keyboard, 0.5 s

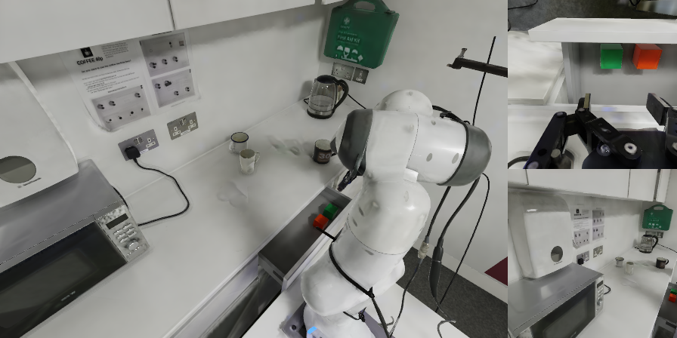R 389 745 716, -15 97 17, -69 2 -73, 73. Camera 770, 0 67 74, 100 1 0

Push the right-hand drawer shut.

> f1 x1
